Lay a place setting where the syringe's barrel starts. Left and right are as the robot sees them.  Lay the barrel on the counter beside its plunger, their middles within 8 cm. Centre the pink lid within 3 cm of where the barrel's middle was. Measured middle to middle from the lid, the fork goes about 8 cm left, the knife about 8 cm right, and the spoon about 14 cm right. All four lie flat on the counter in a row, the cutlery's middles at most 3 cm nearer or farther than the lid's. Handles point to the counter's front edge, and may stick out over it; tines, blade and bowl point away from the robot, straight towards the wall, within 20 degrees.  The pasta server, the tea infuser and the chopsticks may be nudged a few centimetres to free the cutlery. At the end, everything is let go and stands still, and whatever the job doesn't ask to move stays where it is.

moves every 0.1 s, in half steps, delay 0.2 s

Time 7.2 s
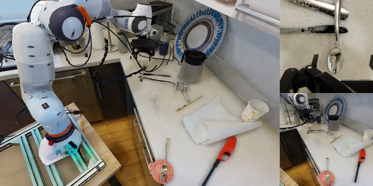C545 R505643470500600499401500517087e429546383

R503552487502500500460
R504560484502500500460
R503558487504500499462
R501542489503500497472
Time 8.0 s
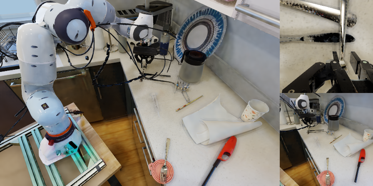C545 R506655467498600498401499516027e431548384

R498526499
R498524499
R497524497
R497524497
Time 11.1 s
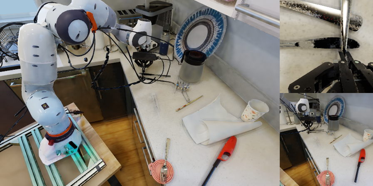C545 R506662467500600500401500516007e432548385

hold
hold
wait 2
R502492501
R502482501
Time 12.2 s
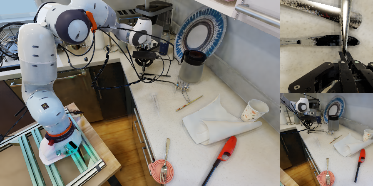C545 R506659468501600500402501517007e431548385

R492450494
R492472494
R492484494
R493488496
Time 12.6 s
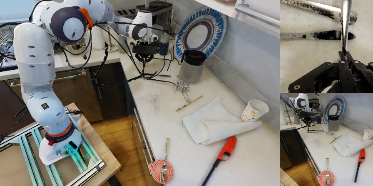C545 R507651468501600500402501517007e430546383

R495488497
R496488499
R498490500
R498494500
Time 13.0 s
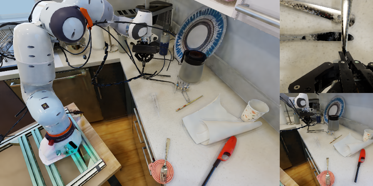C545 R506651467500600499402501517007e429546383

hold
hold
hold
hold
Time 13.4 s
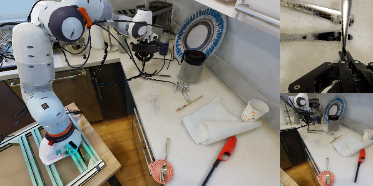C545 R506649467500600499402500517007e429545382

hold
R503502472
R510502442500502502493
R510502440
R511500421500508500493
R509498411502514500493
R509498403501518498493
R509498395503524497493
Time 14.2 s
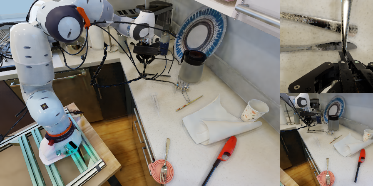C545 R508650460499600498402499521007e428544380

R511500394503528495493
R509500395503532495493
R504500425503524495493
R505500427503524495493
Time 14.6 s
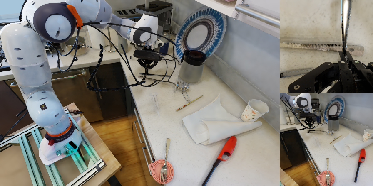C545 R511649445498600498405499532007e426541374

R506502422505528495493
R511502411505532495493
R509502428503524495493
R508500426503524495493
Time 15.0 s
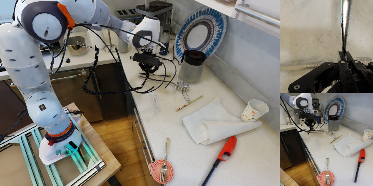C545 R512649434498600498410499543007e423539370

R508500424503528495493
R511500413503532495493
R509502430503524495493
R511500427503524495493
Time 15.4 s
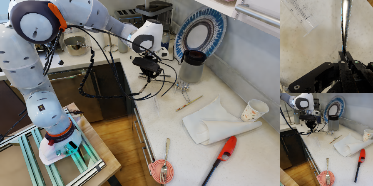C545 R514650422497600498416499554007e421537366

R510500423502528493493
R511500413502532493493
R510500432502524493493
R511500427502524493493
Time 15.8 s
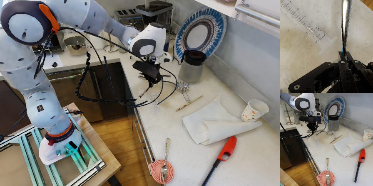C545 R516650411497600498424499565007e419536362

R512500423502526493493
R513502412500530494493
R511502429500524494493
R513500427500526494493
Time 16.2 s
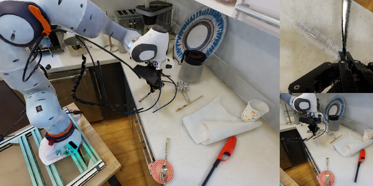C545 R518650400497600499432499574007e417535359

R514500422500528494493
R515500412500530494493
R513500429500522494493
R512500425499524494493
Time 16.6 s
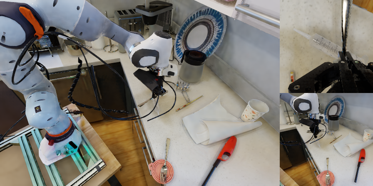C545 R520650389497600500443498582007e417535357

R514500422499526494493
R515500412499530494493
R513500429499524494493
R514500424499522494493
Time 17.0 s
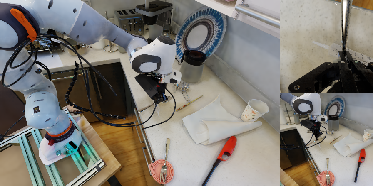C545 R521650378497600500453498588007e416535355

R513500427498520492493
R513502427498520492493
R514502431499518494493
R510500440497512495493
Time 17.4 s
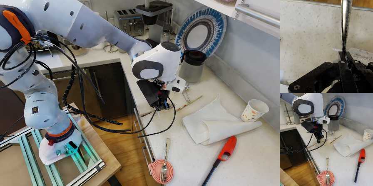C545 R523650367497600501463498593007e416535353

R510500450497508495493
R511500460497504495493
R510500465497502495493
R510500467497502495493
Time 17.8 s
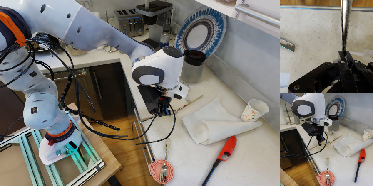C545 R524650359497600501470498595007e416535352

R511500468497500495493
R513500468497500495493
R513500468497498495493
R514500472497498495493
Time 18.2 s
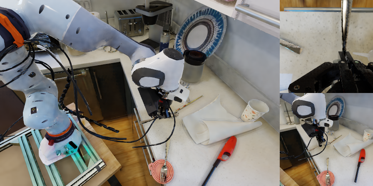C545 R524650356497600501472498596007e416535351

R513500476497496495493
R512500483497496495493
R513500485497496495493
R513500486497496495493
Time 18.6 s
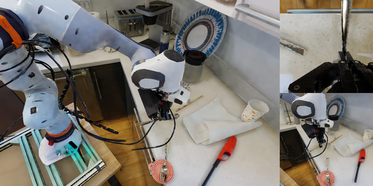C545 R524650354497600501473498596007e416535351

R513500486497496495493
R509502487497496497493
R506504490
R502504493
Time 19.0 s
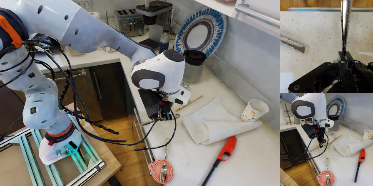C545 R526649353499600501472499596007e416535351

R501504498
R500504500
hold
hold
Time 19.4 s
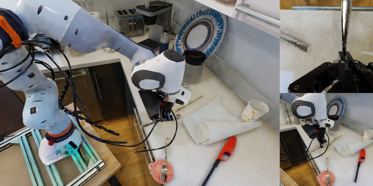C545 R526649352500600500471500596007e417535351

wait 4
R507516496
R516534490
R514546490
R510552491
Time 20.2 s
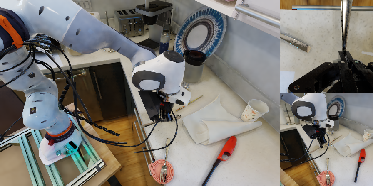C545 R526650351500600500471500596007e418535351

R505548497
R502540501
R501530504
R501522504
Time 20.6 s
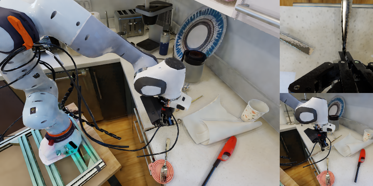C545 R528657350499600498470502596007e422536353

R499516504
R499512504
R499508504
R499508504
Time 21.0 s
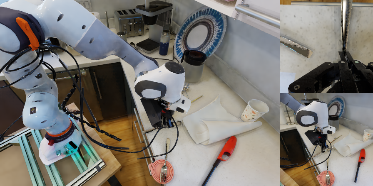C545 R528661350499600498470502595007e424537353

R497506505504502499521
R497504505504502499521
R497504505504502499520
R497502505504502499511
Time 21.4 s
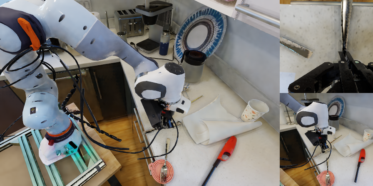C545 R528661350499600498470502595011e425537354

R497502505
R497502503
R497500503
hold
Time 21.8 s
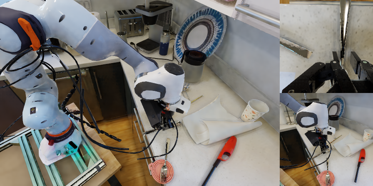C545 R528662350500600498471501596027e425537354

hold
hold
hold
hold
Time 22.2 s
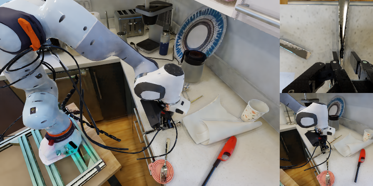C545 R528662350500600499471501596027e424537353

R498478500
R498456500
R497428503
R495404505500496502500
R491406515499482504500
R491418523497466503500
R489444530495454503532
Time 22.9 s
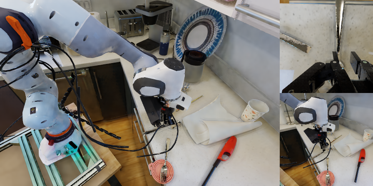C545 R529654351501600501470499595027e420536352

R488464536493448504532
R489480540493446506530
R491486539493444506520
R491488539493444504511
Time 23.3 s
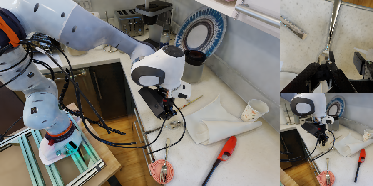C545 R527646356502600502451499587043e415534351

R493486537493444504500
R491484537493444504500
R491484537493442504500
R491482539495442503500
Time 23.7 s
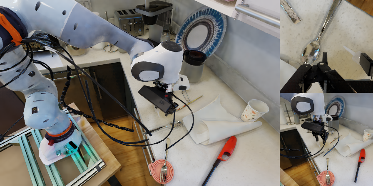C545 R526645362501600502429499570059e414534351

R491482539494442501500
R491482539494444501500
R491484539492444502500
R489484540493444504500
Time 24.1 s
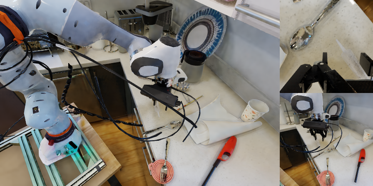C545 R525644369501600502412500547059e414534352

R489484540493444504500
R491484537493442504500
R495484536494446501500
R496484526494460501500
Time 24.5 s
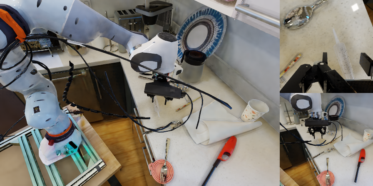C545 R524643375501600502402500521059e413534352

R497486521494470501500
R497486519494478501500
R497486519493482504500
R497486519493484504500
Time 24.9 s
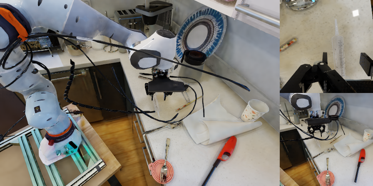C545 R523643380501600503400501500059e413534353

R497486519493486504500
R499486519494486501500
R499488515494488501500
R500490510494492501500
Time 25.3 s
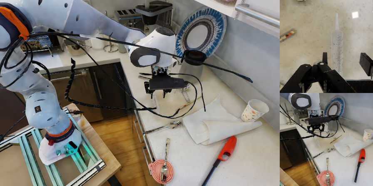C545 R522642383501600502400501493059e413534353

R501490504494496501500
R500490502494498501500
R502490501494498501500
R502490501494498501500
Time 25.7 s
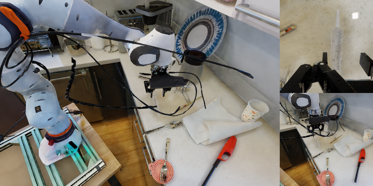C545 R522642384501600502401501490059e412534353

R500492500495498503500
R500494500
hold
hold
R504504499
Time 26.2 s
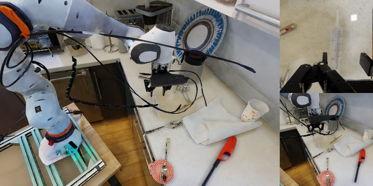C545 R522640384500600500401500488059e412534354

R502506500
R504506501
R502504501
hold
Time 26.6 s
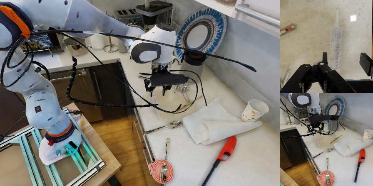C545 R522640384500600500401500488059e413534354

hold
hold
hold
hold
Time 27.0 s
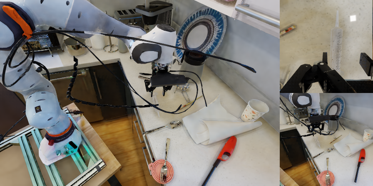C545 R522641384499600500401499489059e414534354

R500516508
R500532516
R501554522
R504570526501498498500
R504578526
R501576522
R498556517
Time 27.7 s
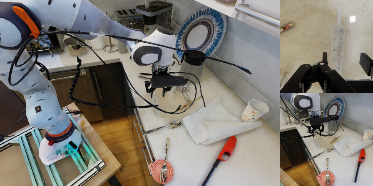C545 R523646387499600498401499488059e416535356

R497544513
R498536509505502497500
R496528507505502497500
R496528507505502497500
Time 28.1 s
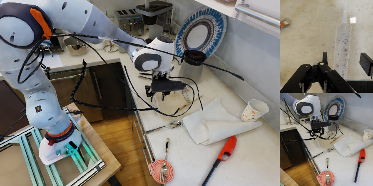C545 R523655388499600497401498487059e421536359

R496528507506502499500
R496526507506502499500
R496526507506502499500
R496526507507500496500
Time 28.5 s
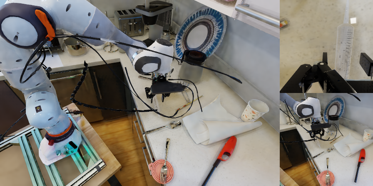C545 R523658388499600497401498487059e422537360

R496526507507500496500
R493522506507500496500
R493516506506500499500
R495510505506500499500
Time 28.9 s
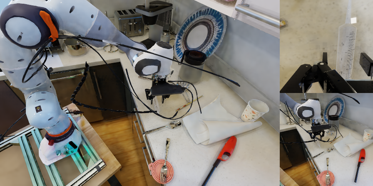C545 R523661389499600497401498487059e424537361

R495506505506500499500
R495506505507500496500
R495504505507500496500
R495504503506500499500
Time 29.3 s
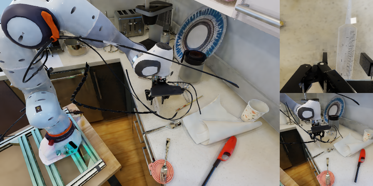C545 R523662389499600497401498488059e424537361

R494502501
R496498499
R498496499
R498496499
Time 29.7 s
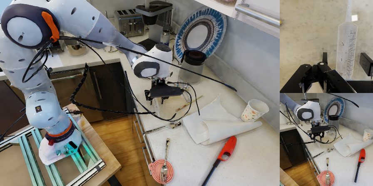C545 R523663390499600499401499488059e424537361

R497496497
R499496496
R499496496
hold
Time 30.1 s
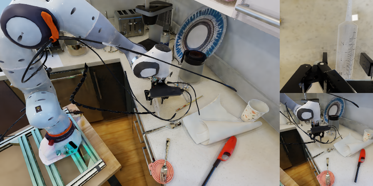C545 R523663390499600500401499488059e424537361

hold
hold
hold
hold
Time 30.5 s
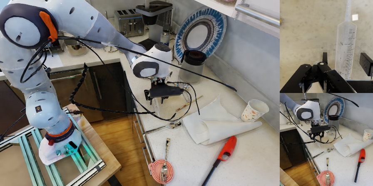C545 R523662389500600500401500488059e423537361

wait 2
R500502500500500500460
R500502500500500500460
R500502500500500500460
R500500500500500500460
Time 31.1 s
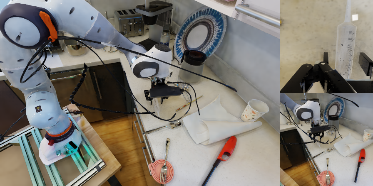C545 R523662389500600500401500488052e423537360

R500500502500500500462
R500500502500500500470
R500500502500500500470
R500500502500500500470
